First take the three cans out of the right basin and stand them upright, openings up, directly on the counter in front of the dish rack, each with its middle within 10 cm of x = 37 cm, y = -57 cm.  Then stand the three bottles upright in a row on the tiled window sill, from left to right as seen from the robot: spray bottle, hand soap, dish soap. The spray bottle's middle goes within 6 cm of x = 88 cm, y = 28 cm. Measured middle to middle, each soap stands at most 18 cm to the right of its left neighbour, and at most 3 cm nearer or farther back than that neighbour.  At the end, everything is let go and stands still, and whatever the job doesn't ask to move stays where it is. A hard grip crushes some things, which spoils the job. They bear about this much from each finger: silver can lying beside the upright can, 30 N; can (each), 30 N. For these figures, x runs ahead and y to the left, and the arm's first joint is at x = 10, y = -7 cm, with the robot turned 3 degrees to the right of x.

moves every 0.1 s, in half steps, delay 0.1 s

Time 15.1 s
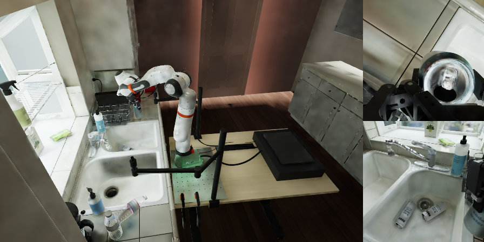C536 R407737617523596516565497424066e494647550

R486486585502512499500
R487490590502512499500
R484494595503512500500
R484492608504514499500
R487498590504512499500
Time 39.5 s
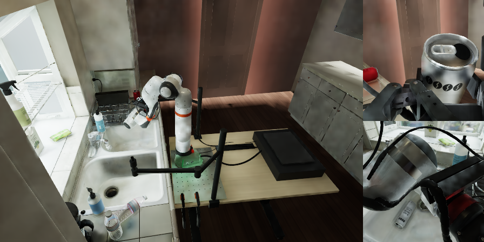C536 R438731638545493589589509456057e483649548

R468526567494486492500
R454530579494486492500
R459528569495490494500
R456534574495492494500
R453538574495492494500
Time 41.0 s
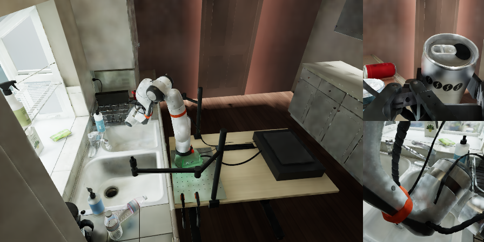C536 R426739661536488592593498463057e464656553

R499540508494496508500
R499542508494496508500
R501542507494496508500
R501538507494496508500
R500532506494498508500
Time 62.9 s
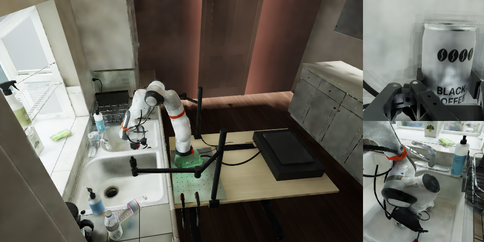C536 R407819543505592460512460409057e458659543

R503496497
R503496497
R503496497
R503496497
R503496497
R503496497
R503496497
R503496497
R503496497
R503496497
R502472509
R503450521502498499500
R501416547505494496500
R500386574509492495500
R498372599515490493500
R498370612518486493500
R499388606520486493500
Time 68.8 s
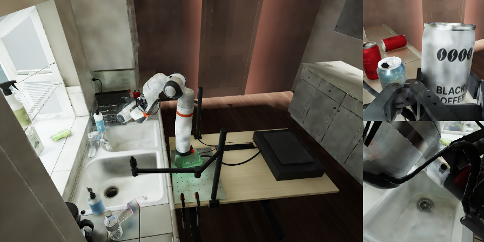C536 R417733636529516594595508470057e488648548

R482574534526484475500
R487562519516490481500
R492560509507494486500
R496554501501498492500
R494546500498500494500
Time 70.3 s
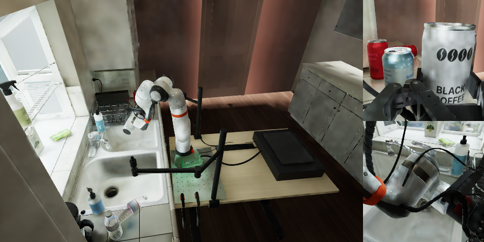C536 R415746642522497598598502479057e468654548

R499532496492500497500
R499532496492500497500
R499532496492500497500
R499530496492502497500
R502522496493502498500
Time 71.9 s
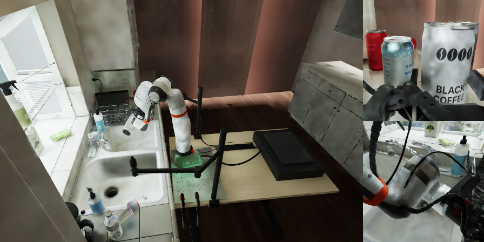C536 R415751641522500598598500478073e466655548

hold
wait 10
R498486476
R496476449498500501500
R499464425494500508500
R504454412490500513500
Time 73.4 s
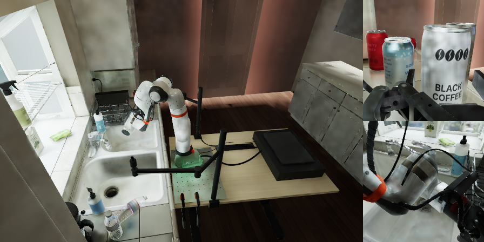C536 R414750638523501597597501477077e468654547

R515448406487498516500
R518458429492498512500
R533452422484498519500
R545446411478500527500
R552436401472500535511
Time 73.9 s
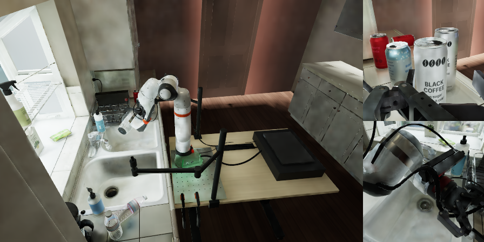C536 R414742624523511597597509476077e482649545

R554428396468500540511
R545426399465498543508
R534428401464498541500
R512430403463498540500
R494434403463498540500
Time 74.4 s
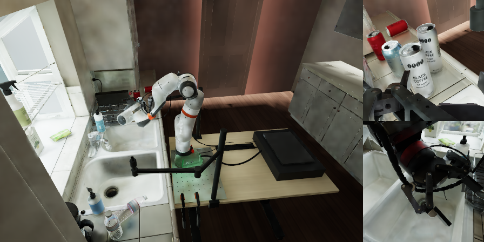C536 R420728605520536591591527470088e510647546

R472436403461500538500
R454434403461500538500
R434434404460500537500
R421434404459500535500
R416444414463500531500
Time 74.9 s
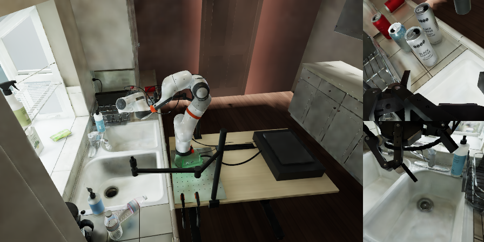C536 R415715587507560580583541461088e526651548

R417450424467500526500
R420458431470502523500
R417464434471502522500
R413466435473502521500
R411468436474504522500
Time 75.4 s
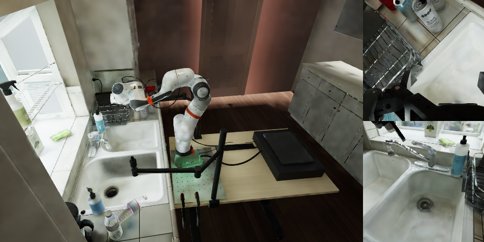C536 R404703574494576565575546453088e525651549

R429482453480504517500
R429482453480506517500
R423480450477506517500
R417474442474506519500
R428482456479506515500
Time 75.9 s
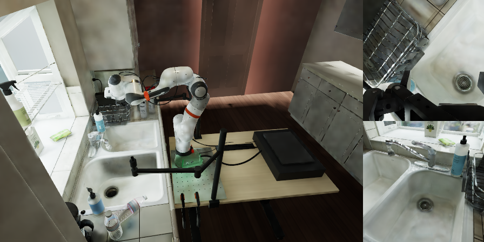C536 R394696564484583554570548447088e522649549

R427482454479508515500
R423480450477508517500
R415474444474508519500
R428484456479506515500
R427482454479508515500
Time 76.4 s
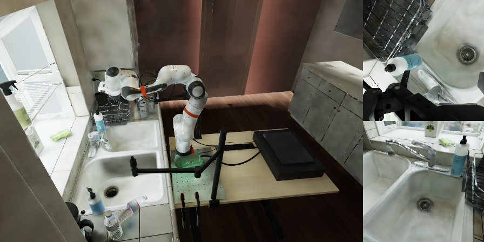C536 R384689554475587543565548441088e517648548

R423480450477508517500
R415474441474508519500
R429484453478508514500
R427484454478508514500
R423482450476508515500
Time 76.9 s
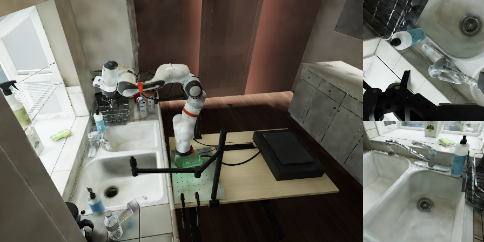C536 R376682546466588532560547435088e514648548

R417476442473508518500
R430484455479508513500
R429484450479508513500
R425480446476508515500
R418476438473508518500
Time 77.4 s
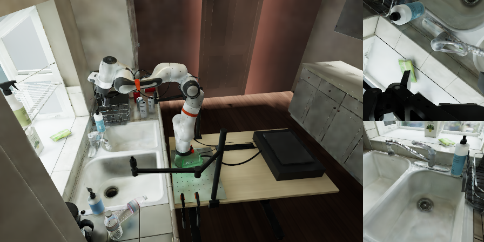C536 R366675536456587520554544428088e509647547

R431486453479508513500
R430486452479508513500
R426482444476508515500
R420476437473508518500
R433488452479508513500
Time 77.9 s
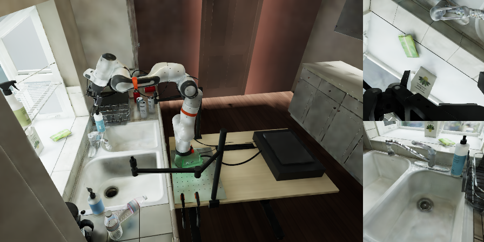C536 R357667526445583508549539422088e506647546

R432490451479508513500
R428486446476508512500
R421480436472508516500
R433492449478506511500
R430492449478506511500
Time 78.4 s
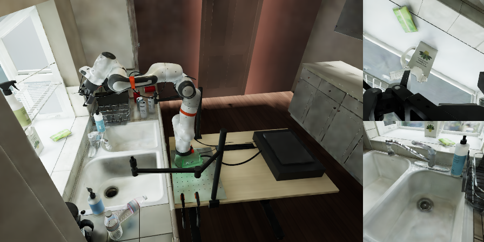C536 R349660516436577497544534417088e502646545

R426488444476506512500
R419482435473508515500
R430492449479508510500
R428494446478506511500
R424490441476506512500
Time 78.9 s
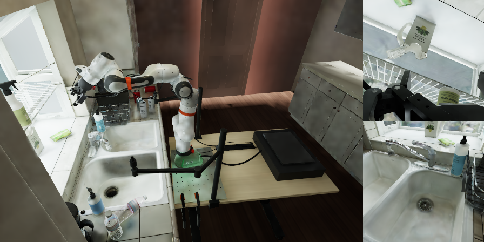C536 R341653507428569488540527412088e497646543

R418484431473506518500
R431496446481506511500
R429496442478506511500
R426492437476506512500
R418484428473506515500
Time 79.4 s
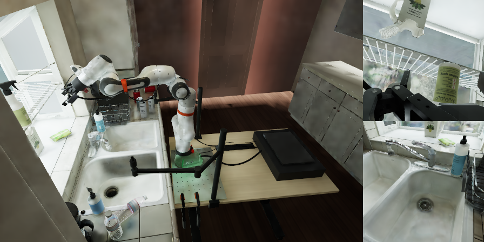C536 R332647498421558481537520409088e492647541

R429496442479504510500
R427496436478504511500
R426496437478504511500
R427494436478504511500
R433498439479504510500
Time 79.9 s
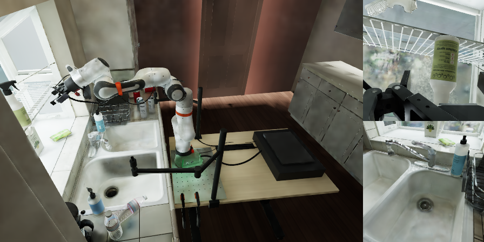C536 R324640488415546474535511407088e485648538

R442506450484504506500
R447510456485504505500
R452512462487502503500
R455514462490502503500
R457516465491502502500
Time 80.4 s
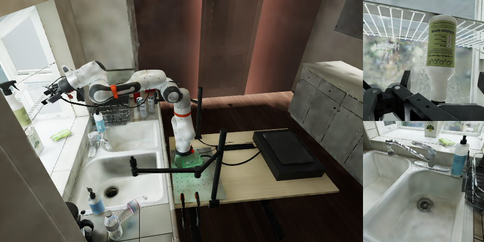C536 R318636482412538471533505406088e479650535

R460518466491502502500
R461520467490502501500
R461522467490502501500
R463522469492502499500
R465524472494502500500
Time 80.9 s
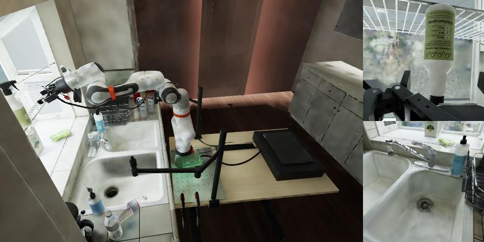C536 R316634480411534470533503406088e476651533

R471526475
R473528478
R475530480
R475530480
R476532481
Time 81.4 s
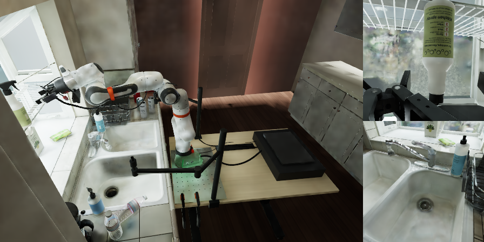C536 R315633479411533469533502406088e475651533

R477528483
R482518491
R489506499
R497498505
R502494506
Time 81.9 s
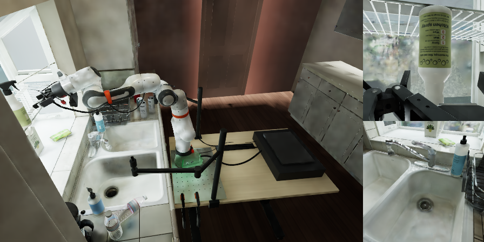C536 R311638476411534469533500406088e472652531

R504496505
R505500503
R505504503
R504504502
R506504500
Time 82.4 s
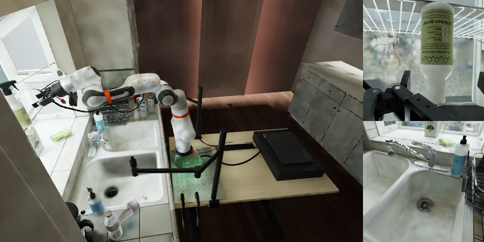C536 R311637476411533470532501405088e472653531

R506504500
R506504500
R504504502
R504504502
R504504502
R504504502
R504504502
R504504502
R504502502
hold
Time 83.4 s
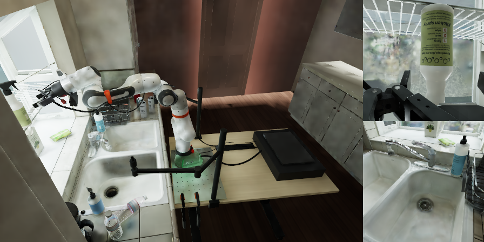C536 R311637476411534470532501405088e472652531

hold
hold
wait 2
R482506491
R466514484
R440522475
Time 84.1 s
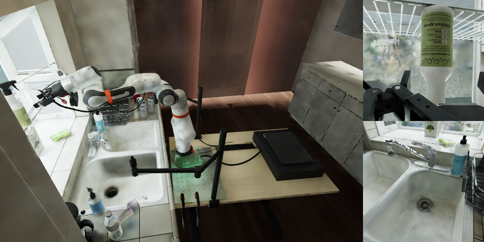C536 R312638476411534470532501405088e472653531

R417526468
R423516471
R420512474
R424506478
R428502480
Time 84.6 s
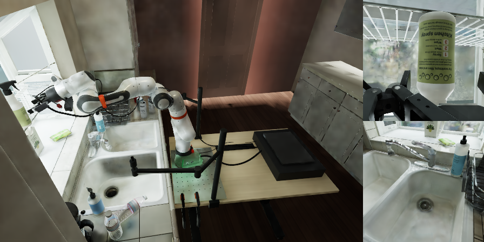C536 R304644472411536470532502405088e464656527

R435500482
R446496486
R453496488
R457494489
R460496490
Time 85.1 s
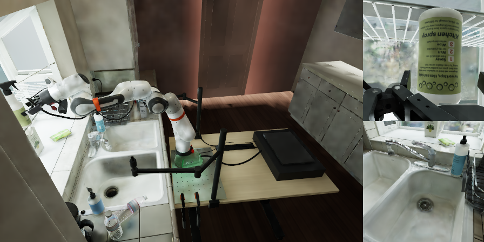C536 R297645470411536471532502405088e457661524

R460498490
R460500490
R460500490
R465498490
R471496493
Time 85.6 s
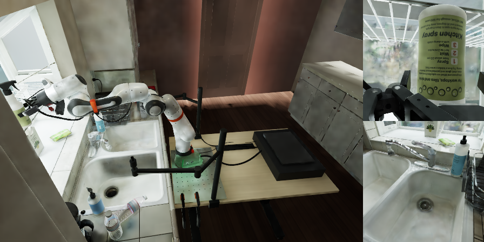C536 R293646469411536471532502405088e453664523

R476494494
R479494497
R482494497
R482496497
R485494497
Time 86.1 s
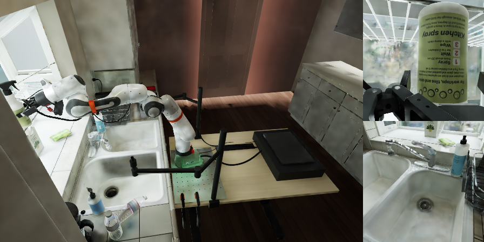C536 R291647469411535471532501405088e451666522

R489492496498498501460
R495490497500498503460
R500492497501498502460
R503494497501498502470
R503498500500500500480
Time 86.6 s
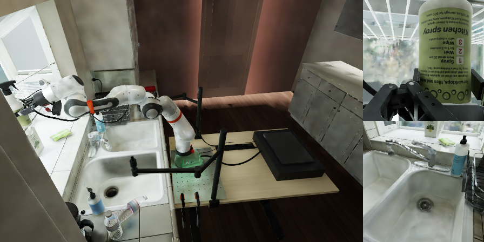C536 R289646468411534470532500405062e449668522

R503500500500500500485
R503500500500500500485
R503500500500500500485
hold
hold
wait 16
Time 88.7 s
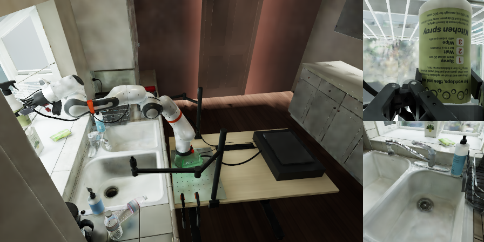C536 R290646468411534470532500405059e449668522

hold
hold
R520480496
R542462491500498500490
R566464475500494500490
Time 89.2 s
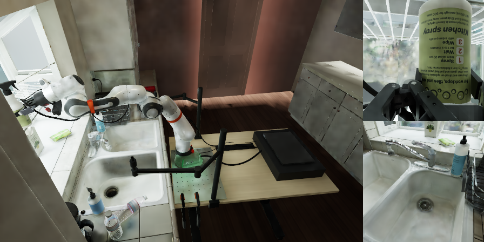C536 R291646468411534469533500406059e450667522

R582470467501492502490
R593484461501492502490
R575492471501494502490
R571510469501494502490
R568522469500494503490
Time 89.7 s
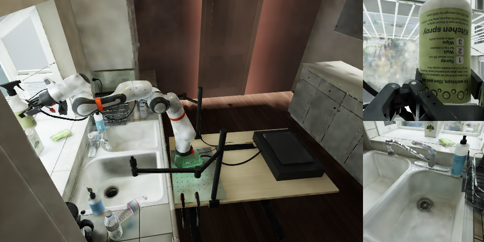C536 R303643460413535464538500408059e460660523

R570532462500492503490
R558524469498494504490
R553530470498494504490
R549536468498496504490
R548546464500494506490
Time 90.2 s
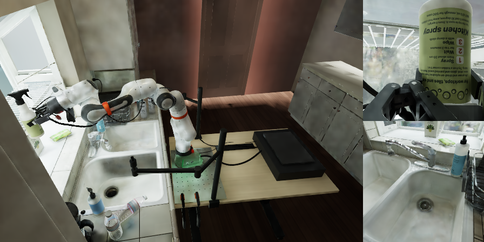C536 R314651452416535459543500410059e468655525

R538536470
R533540471497496503490
R529542473497496503490
R528548468495496504490
R519536473495498504490
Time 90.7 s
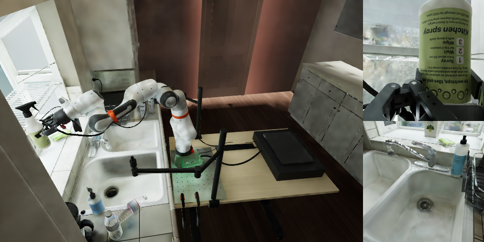C536 R321663445418535456548501412059e472653526

R515540471497498505490
R512544471497498505490
R511552467495496504490
R504540473495498504490
R497542469494498505490
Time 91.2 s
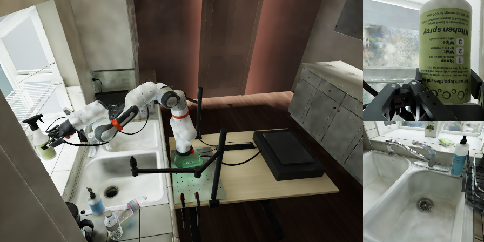C536 R327677439419535453551502414059e473653525

R491546468494498505490
R490556461494498505490
R487542464494498505490
R483544462494498505490
R479546460494498505490
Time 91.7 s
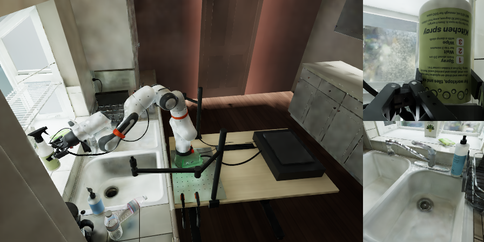C536 R329691433421535451553502415059e470655522

R476554457494498505490
R475542461493498504490
R465544459493498504490
R457544458494498502490
R445548457494500502490
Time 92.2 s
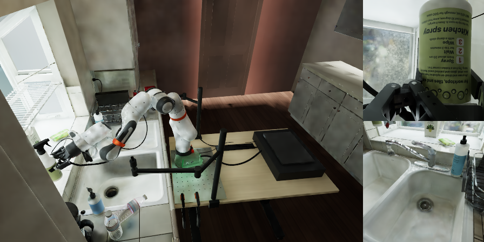C536 R330705427422536449555502417059e465659518

R444532461493500504490
R439536462491502505490
R439536462491502505490
R440538464491502505490
R442532466491502505490
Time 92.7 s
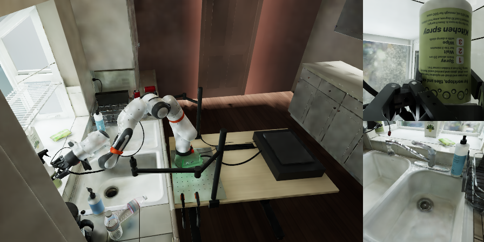C536 R326718424423538449556502417059e458665513

R448514470491502505490
R457506474491502505490
R462500480491502505490
R467494483491502505490
R469494485491502505490
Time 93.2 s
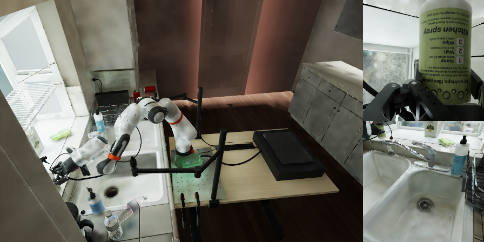C536 R323726421423538449556502417059e454670510

R470492483491502505490
R471490485491502505490
R471490485491502505490
R471492485491502505490
R471498485491502505490
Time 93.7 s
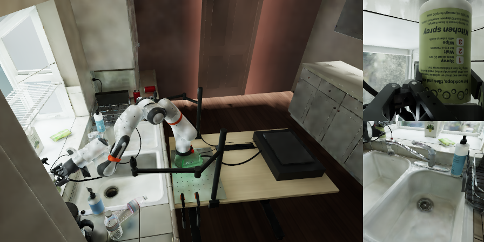C536 R323728421423538449556502417059e453671509

R471502485493502504490
R471502485493502504490
R473502486493500501490
R473502486493500501490
R473502486
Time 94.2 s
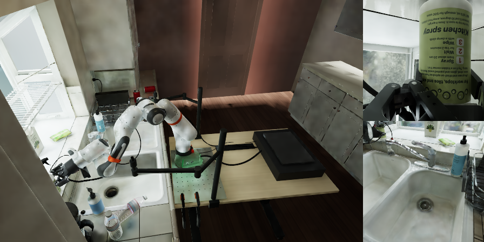C536 R322728421422536449556502417059e452672509

R473502486
R473502486
R474502488
R479502491
R486502493
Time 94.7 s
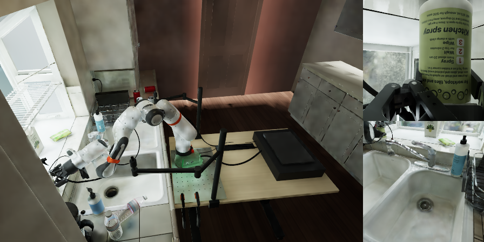C536 R320728420422534448556501417059e450673509

R492502497
hold
hold
hold
hold
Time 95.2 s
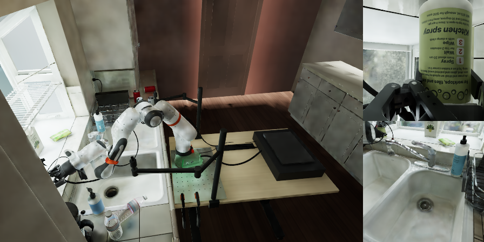C536 R319728419422533447556500417059e449675508

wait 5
R503502503503502497529
R504502502502502499529
R504502502502502499529
R504492502500502503519
R503488503500502503509
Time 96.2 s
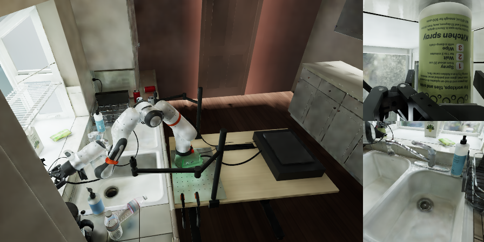C536 R319730419422535448556500417083e449675508

R503488503
R503488503
R503488503
R503490503
R503494503
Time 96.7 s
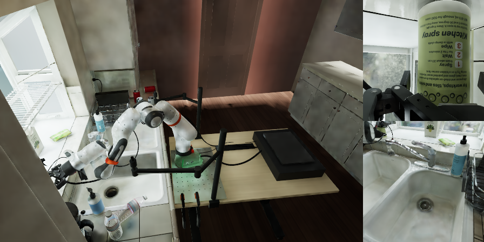C536 R319729419422535448555500417088e449675507

R503498503
hold
R503502503
hold
hold
